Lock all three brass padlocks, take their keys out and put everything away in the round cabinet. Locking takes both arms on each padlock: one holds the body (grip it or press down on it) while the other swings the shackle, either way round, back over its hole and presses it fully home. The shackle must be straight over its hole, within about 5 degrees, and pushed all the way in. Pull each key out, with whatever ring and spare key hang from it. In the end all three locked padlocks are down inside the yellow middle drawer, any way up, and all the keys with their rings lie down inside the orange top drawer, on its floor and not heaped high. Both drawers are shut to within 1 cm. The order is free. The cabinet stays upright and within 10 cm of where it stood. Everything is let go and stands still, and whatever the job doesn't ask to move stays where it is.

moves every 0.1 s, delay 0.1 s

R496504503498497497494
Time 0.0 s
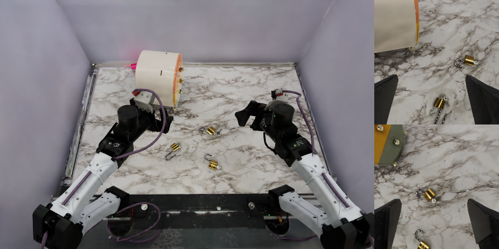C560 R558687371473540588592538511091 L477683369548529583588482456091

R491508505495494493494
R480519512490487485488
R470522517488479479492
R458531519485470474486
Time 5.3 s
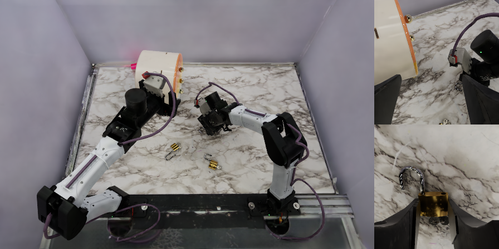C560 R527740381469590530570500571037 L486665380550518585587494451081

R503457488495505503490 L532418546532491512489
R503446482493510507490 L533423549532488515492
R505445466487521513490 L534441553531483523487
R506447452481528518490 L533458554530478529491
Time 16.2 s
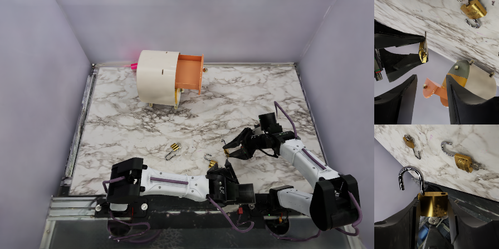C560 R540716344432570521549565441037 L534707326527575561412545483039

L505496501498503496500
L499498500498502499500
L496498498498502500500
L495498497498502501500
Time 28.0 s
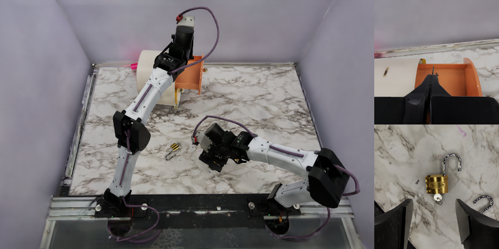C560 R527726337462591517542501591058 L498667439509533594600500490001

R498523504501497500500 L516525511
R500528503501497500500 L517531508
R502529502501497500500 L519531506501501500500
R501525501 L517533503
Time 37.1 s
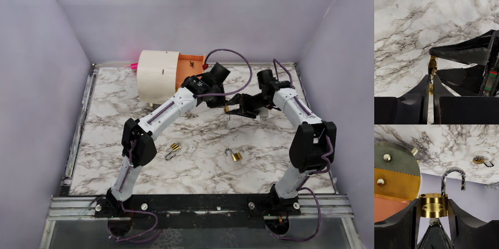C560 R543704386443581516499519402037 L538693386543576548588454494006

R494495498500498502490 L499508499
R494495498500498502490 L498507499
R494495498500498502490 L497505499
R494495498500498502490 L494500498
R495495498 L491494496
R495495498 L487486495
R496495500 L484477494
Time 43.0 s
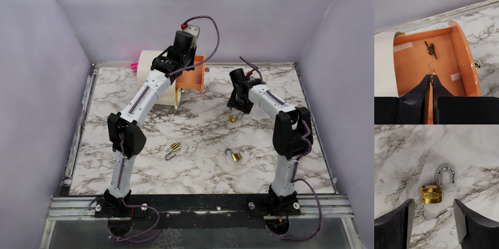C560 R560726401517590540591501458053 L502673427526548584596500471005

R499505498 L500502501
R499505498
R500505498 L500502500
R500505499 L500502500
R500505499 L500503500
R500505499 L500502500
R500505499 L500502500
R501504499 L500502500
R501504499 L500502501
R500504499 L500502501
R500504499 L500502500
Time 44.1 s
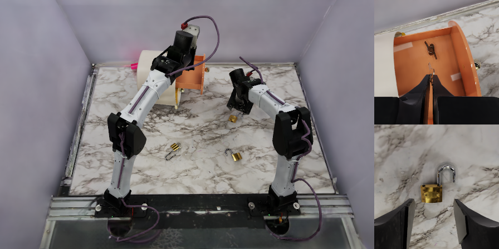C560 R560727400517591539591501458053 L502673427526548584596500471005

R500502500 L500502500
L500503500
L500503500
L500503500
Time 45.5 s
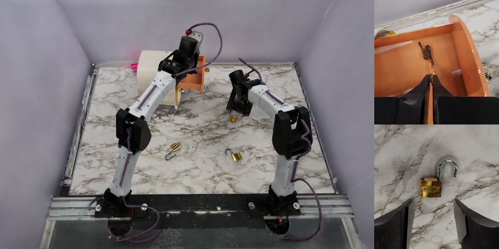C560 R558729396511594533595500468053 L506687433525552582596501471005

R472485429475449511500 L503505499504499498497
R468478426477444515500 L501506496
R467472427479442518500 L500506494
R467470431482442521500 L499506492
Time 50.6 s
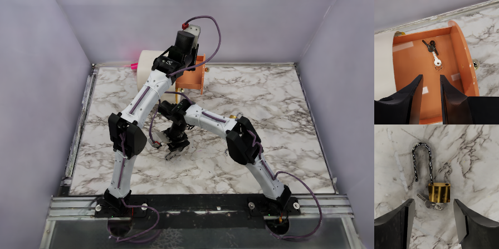C560 R486736356469590471438504578053 L503673427525548584596500472023

R497515502
R498514502
R498514501
R499514501
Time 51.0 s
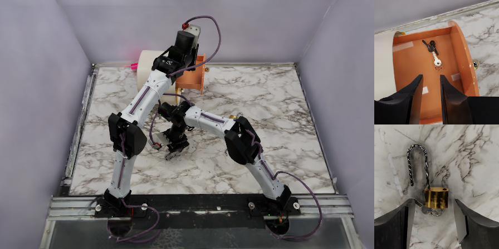C560 R486738356468590471437503578053 L503673427525548584596500472023

R500513501
R500511501
R500510501
R500510501
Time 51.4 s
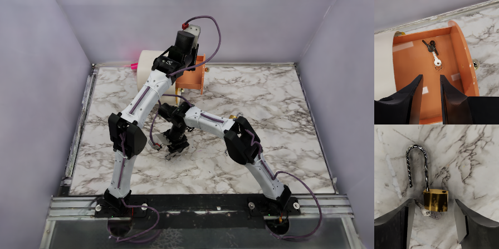C560 R486739356468590471437502578053 L503673427525548584596500472023

R500510501
R500510501
R500510501
R500510501501499500460
R500510501501499500460
R500510502502499500460
R504512502501500498470
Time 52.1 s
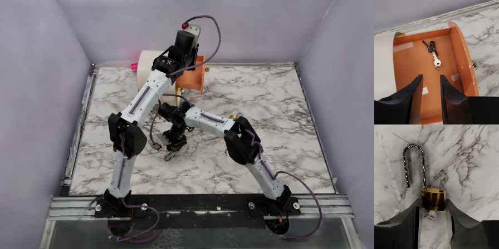C560 R484739356466589471437501578031 L503672427525548584596500472023

R504512501501500498470
R504512501501500498470
R504512501
R504512502
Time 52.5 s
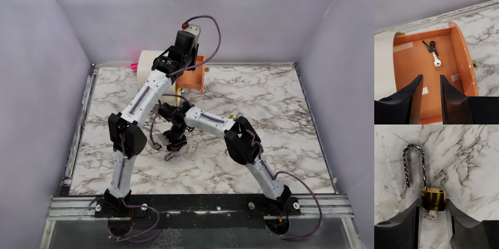C560 R484739356465589471437501578031 L503672427525548584596500472023

R504506502
R504501502
R504488502
R504475501
R509465497497505494490
R513456492495510492490
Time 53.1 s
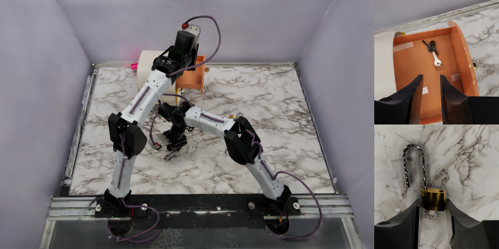C560 R485738356466589470437502578031 L503672427525548584596500472023

R525461481488520486490
R536471470481529479490
R544474462477538473490
R545471460476543471490
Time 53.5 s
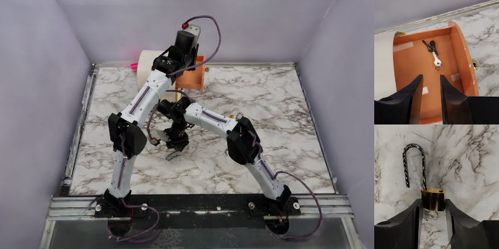C560 R490732352473590465451518585031 L503672427525548584596500472023

R544467462476548470490
R542462463476550470490
R536455469478552472490
R533453474480553472490
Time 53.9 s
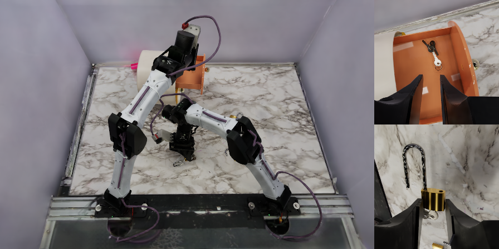C560 R501731341484588455497545589031 L503672427525548584596500472023

R528453480481554472490
R524455483481555472490
R520457489481556473490 L500496499500500499500
R518458494481556474490 L500490498500499497500
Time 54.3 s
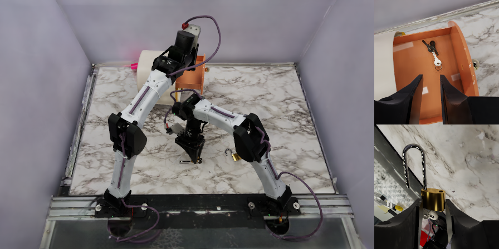C560 R508724338484584449550552569031 L503672427525548584596500472023

R515459503482557476490 L501473493500495491500
R512460510483558477490 L502459488501492485500
R511463519484559480490 L503447477499489477500
R509465527485559482490 L504446469497486472500
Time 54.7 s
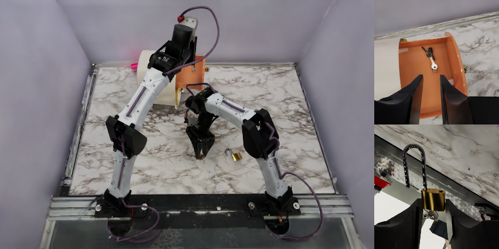C560 R513719340476581447588542524031 L503660425526542587597491476023

R510468538486560486490 L511454454491486469507
R510470548488560490490 L518460443487486466507
R515471558489561494490 L527490439480489471507
R519470565491560497490 L533519440473491477500
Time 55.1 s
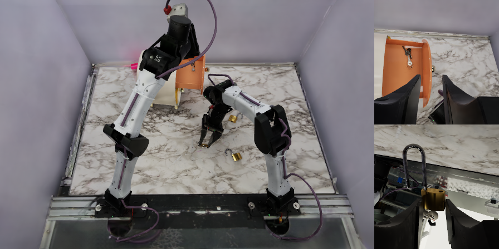C560 R518716352460580455591526467031 L507641413528535589591460488030

R525468571494558501490 L536552447469494489500
R530467574496556504490 L536567453469497497500
R534466569499550506490 L534579460471500505500
R535465565501545507490 L531589463472502510500
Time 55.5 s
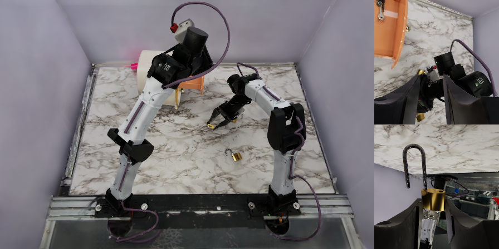C560 R528713374444579477559520422031 L519650397531552579584446502032

R528466550502534507490 L525582465477503511500
R520468537503526507490 L522571467481504510500
R509471521503515506490 L518554476487504507500
R502473510504509505490 L516540485492504503500
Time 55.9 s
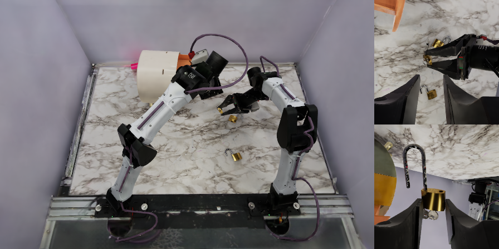C560 R538711389438578497529519406031 L526677387525574562591460512032

R499473504504505505490 L512531494496502502500
R500474503504504504490 L510524499
R500474501504503504490 L509510499
R500474501505502504490 L508505499
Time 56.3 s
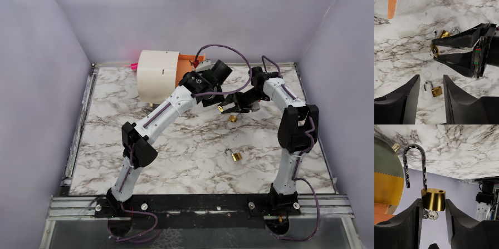C560 R538711390437577499525519405031 L528686386523578558592463513032

R499477500505501503490 L506506497
R499484500503501503490 L505507496
R500495501 L504508495
R501502502 L503506496
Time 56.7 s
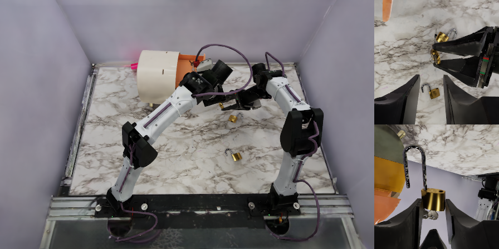C560 R537703390434575503523524406031 L529686386524577559592462513032

R501505502 L502502497
R502505502 L501498500
R501505502 L500498500
R501505501 L499498500
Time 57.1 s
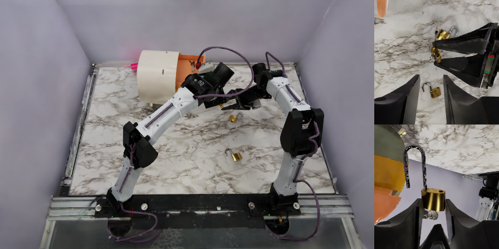C560 R537703390434575504523525406031 L530688385524578558592463512032

R501505501 L499498500
R500505501 L499498499
R500504500 L499498499
R500504500
R500503500
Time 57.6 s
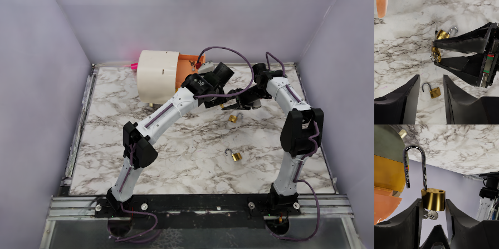C560 R537704390434575503523524406031 L530687385524578558592463512032

hold
hold
hold
hold
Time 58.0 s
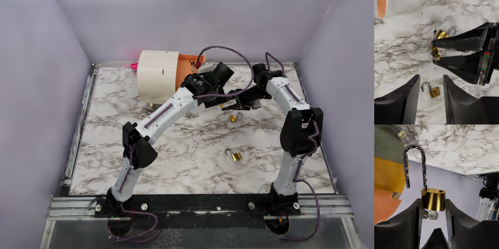C560 R537704390434575503523524406031 L530687385524577558592462512032

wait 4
L501504501498498499500
L501507503497495497500
L504515507495490495500
L506522511493485493500
L508527515493483492500
L509534518492483493500
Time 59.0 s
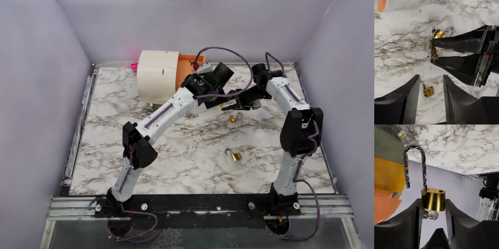C560 R537704390434575503523524406031 L531687385524578558588458520032

L511539518493487495500
L510541517495491498500
L508535516497494499500
L506529515498496500500
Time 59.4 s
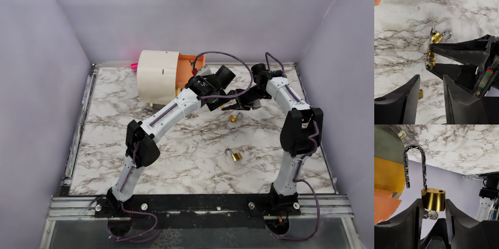C560 R537704390434575503523524406031 L534693387522580556583454531032

L505524514
L504523513
L502522511
L501521510
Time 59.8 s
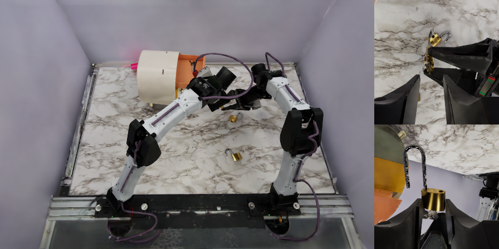C560 R537704390434575503523524406031 L535695388523579556582453533032

L501519510
L501519510
L500518509499499502469
L499511507499499501469
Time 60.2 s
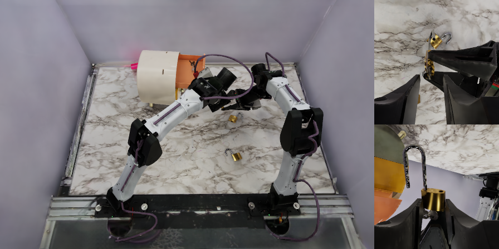C560 R537704390434575503523524406031 L536698389522580556582454534026

L499502504500499500481
L498499503501499500489
L498499503501500500489
L498499503501499500489
L498499503
L498499503
L497497502
L497495501
L494490499
L492486497
L489477495
L485468492501500501490
L476455496504504502490
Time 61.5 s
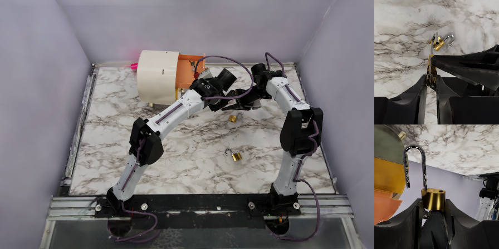C560 R537704390434575503523524405031 L536700390521581555582455534012

L468443499507508504490
R504503501501500497490 L457432512515515508490
R505505501501500495490 L445422523522521513495
R508510499501500493490 L431411534530526518495
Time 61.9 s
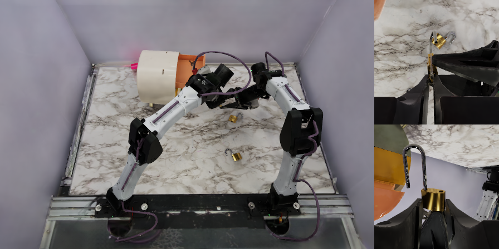C560 R535701391428570503520526405031 L533696390524581553585456528007

R500500500500500500490 L500500500500500500495
R500500500500500500490 L500500500500500500494
R504504497 L501501500499495499494
R503504498 L498499501
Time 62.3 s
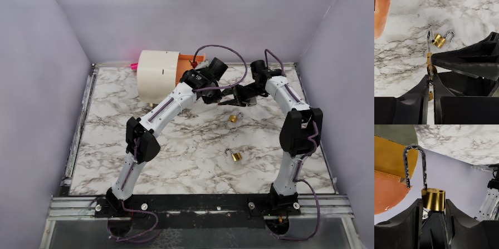C560 R533698393426567506518529406031 L531693392529580552588456519007

R503503498
R502503498
R503503498 L498499500499494503495
R503503498 L498499500496489505495
R502503498 L497498499493485506495
R500503497 L492499496495483504495
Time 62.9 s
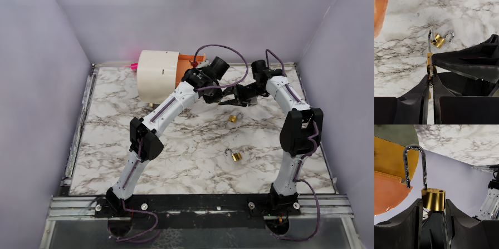C560 R534698394427568507517529406031 L533693393527582551587457523006

R497502495 L486499493497486504496
R494501494 L485497492498489505496
R496500496 L486496494500493505496
R497499498 L487495496501495505496
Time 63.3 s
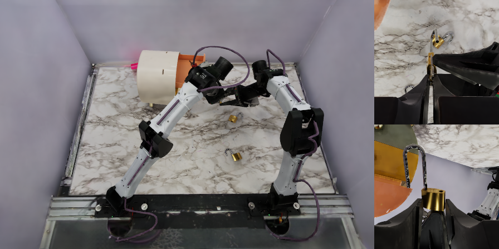C560 R535699393428569507518528406031 L533694393523584549584458533006

R498499499 L488494497502496505496
R498498499 L488494497502496505496
R499498500 L489495498502497505496
L491495499502498504496
